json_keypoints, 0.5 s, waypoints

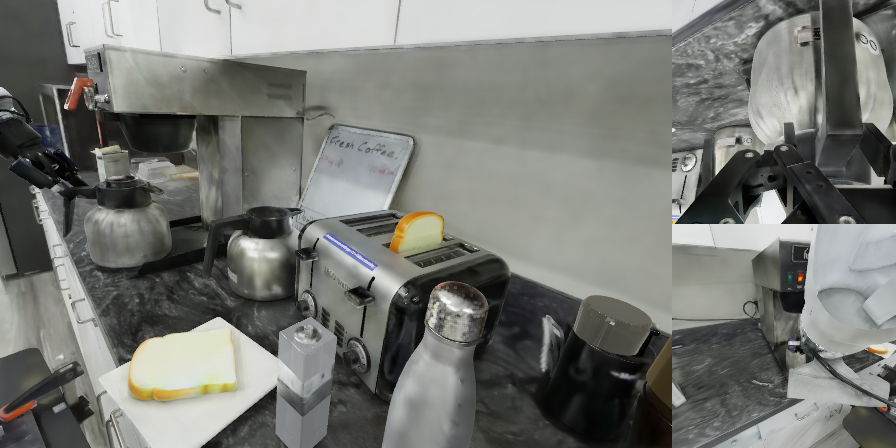R 312 375 158, 51 -42 -75, 62 78 -1, 53. Camera 123 -470 387, 74 57 -35, 63 -77 9
{"arm": {"points": [250.7, 425.8, 248.0, 289.4, 347.1, 158.5, 334.7, 403.9, 157.6]}}

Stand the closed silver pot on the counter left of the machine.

{"arm": {"points": [264.9, 418.3, 232.1, 305.6, 340.2, 142.8, 350.4, 398.2, 142.5]}}
